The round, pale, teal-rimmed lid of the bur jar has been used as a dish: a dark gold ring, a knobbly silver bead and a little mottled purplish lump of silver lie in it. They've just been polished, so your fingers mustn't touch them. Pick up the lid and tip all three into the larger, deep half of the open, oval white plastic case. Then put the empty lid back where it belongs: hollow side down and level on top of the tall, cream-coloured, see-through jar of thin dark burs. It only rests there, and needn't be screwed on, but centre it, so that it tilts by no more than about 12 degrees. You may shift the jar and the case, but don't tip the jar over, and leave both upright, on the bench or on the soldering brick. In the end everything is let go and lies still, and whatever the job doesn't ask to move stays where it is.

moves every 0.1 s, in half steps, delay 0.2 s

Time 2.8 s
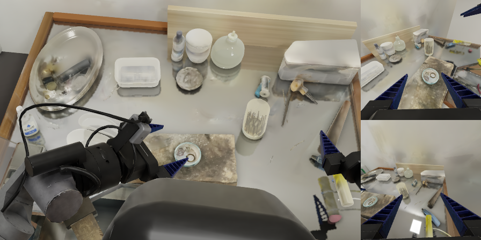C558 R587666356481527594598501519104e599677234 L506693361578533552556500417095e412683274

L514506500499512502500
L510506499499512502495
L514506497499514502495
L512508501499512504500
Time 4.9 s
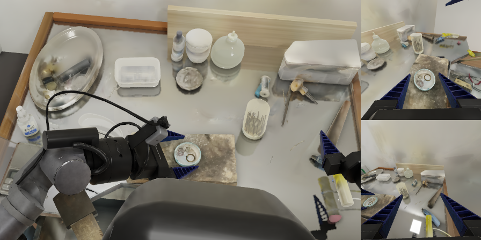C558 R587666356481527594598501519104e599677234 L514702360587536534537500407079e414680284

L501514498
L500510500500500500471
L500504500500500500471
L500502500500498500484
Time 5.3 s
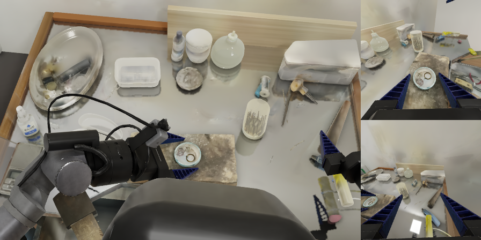C558 R587666356481527594598501519104e599677234 L514704360587536534536500407067e414681283

L500502500500498500493
L501502498500500500493
L500502500500500500493
hold
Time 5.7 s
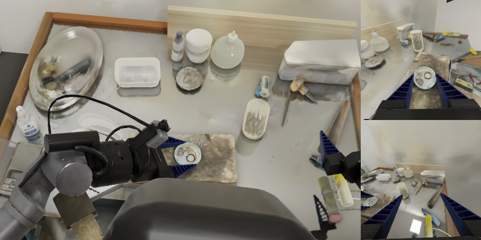C558 R587666356481527594598501519104e599677234 L514704360587536534537500407058e415681283

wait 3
L500496500
L498492499
L488482499500498500490
L476474503500494500490
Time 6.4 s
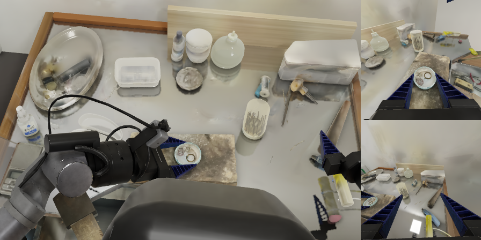C558 R587666356481527594598501519104e599677234 L515704359587536534537500407058e414681283

L456470509502488501504
L442470507502486501500
L432478508501484503490
L428484507501484506490
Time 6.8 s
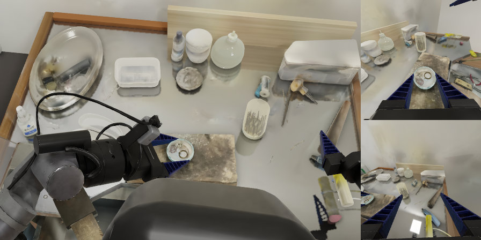C558 R587666356481527594598501519104e599677234 L507699360584537540544499410058e410679280

L446488505502490504504
L446492505501490506500
L433496506500488507490
L441496506500490507490
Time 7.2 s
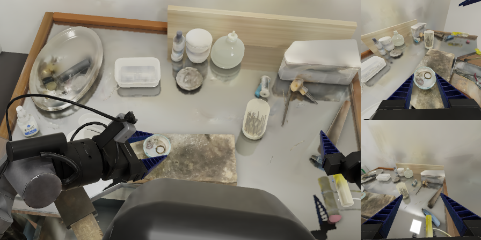C558 R587666356481527594598501519104e599677234 L494697361578540548552501414058e403677274

L443498505500490507504
L433496506501490510500
L441498506499492509490
L443496505499490509490
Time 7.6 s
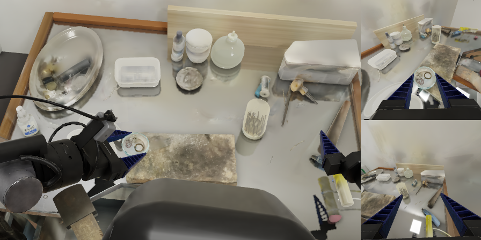C558 R587666356481527594598501519104e599677234 L481697362572545554558504419058e398674270

L433498506499488509504
L441498506502492508500
L442498504502492508490
L439498505499490509490
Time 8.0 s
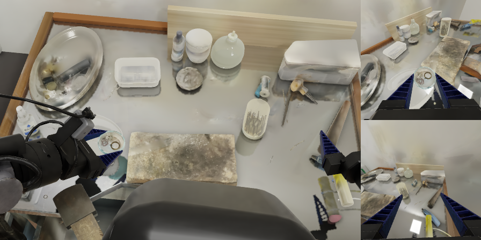C558 R587666356481527594598501519104e599677234 L469698363565549558563507423058e394670266

L445496507500490507504
L469496503499496504500
L474496502499496504490
L471496504499496504490
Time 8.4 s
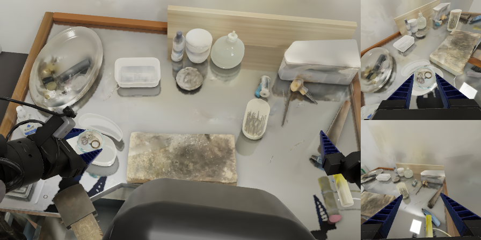C558 R587666356481527594598501519104e599677234 L459698364559553561567510426058e391666263

L472496503501496503504
L476496503501496503500
L482496502501496503490
L486496503
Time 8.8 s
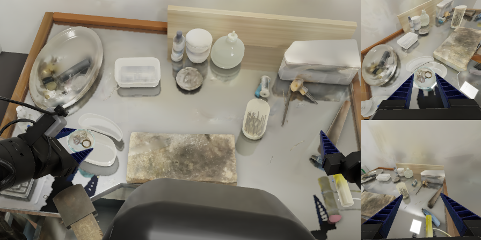C558 R587666356481527594598501519104e599677234 L454698364556554562569511428058e389665261

L486498503501498503504
L483496503
L482496502501498503490
L489496502
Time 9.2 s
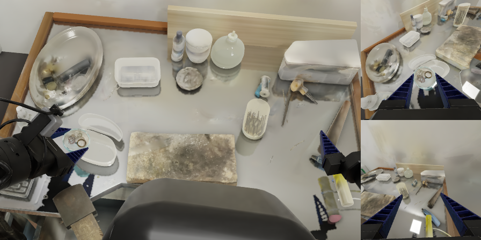C558 R587666356481527594598501519104e599677234 L452698365555555563570512429058e389664261

L494496501502500501504
L497496501
L499496502500500500490
L501494503
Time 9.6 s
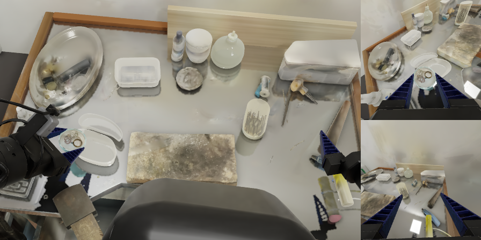C558 R587666356481527594598501519104e599677234 L450698365554556563570512430058e389664260

L501494503500500500504
hold
L499498502502500501490
hold
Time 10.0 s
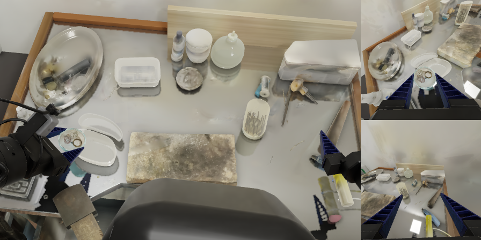C558 R587666356481527594598501519104e599677234 L450698365554556563570512430058e388663260

L500498500500500500504
hold
L500500500500500500490
hold
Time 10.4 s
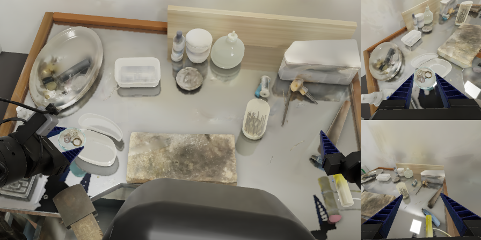C558 R587666356481527594598501519104e599677234 L450698365554556564570513430058e388663260

L500500500499502504504
L501498503499506509500
L502496504497512519490
L501496506494516527490
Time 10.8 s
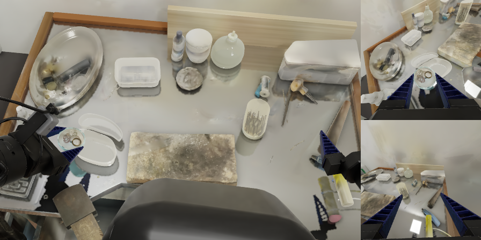C558 R587666356481527594598501519104e599677234 L450697365553557562568515429058e388662263

L502494508496520528504
L502496508496522531500
L501498506496520531490
L503496507498520532490
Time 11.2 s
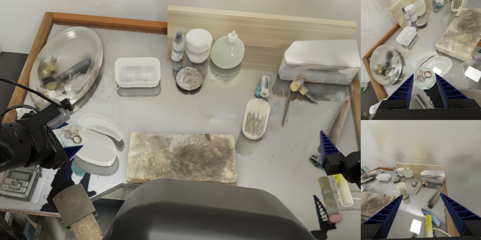C558 R587666356481527594598501519104e599677234 L450697366548570553554524419058e386655273

L503498507499522533504
L503498507501522532500
L502500504501520532490
L502498504502520533490
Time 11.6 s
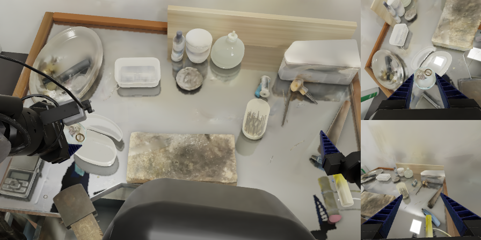C558 R587666356481527594598501519104e599677234 L451696367538581545534534412058e387649284

L504498505505522532504
L507498504506522531500
L509500501506522531490
L509500501506522531490
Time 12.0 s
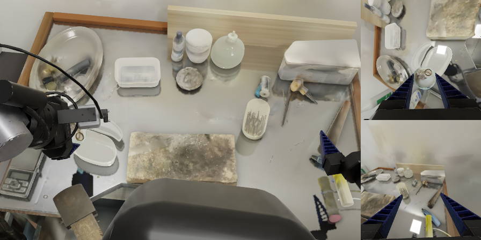C558 R587666356481527594598501519104e599677234 L451696368525587543511542410058e391646293

L507500500509522530504
L507500500510522531500
L509502497512522529490
L511502498512522529490
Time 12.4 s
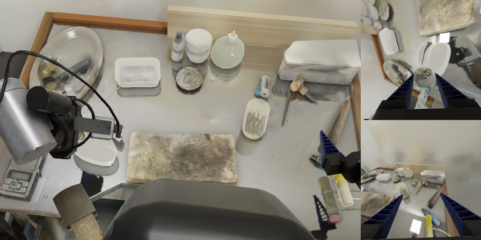C558 R587666356481527594598501519104e599677234 L452696368512588546487547413058e395645298

L509504497512520529504
L509504497513522528500
L508504496514522526490
L508504496515520527490
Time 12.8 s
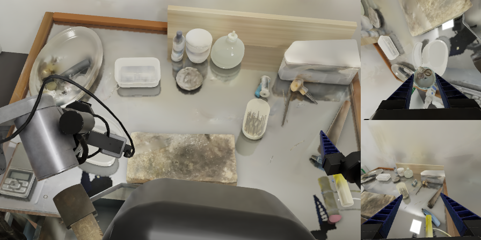C558 R587666356481527594598501519104e599677234 L454696368501585553464550421058e398646302

L509504494517522526504
L510506492517522526500e503488507
L504504493518520524490e502486508
L503502495518520524490
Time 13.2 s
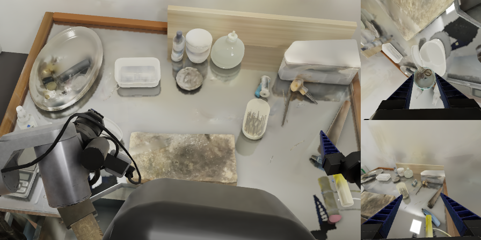C558 R587666356481527594598501519104e599677234 L456697367495577564443550435058e399647303

L504502493515518520504
L504502493513516516500
L502502494513514516490
L502500494514512514490e499488504
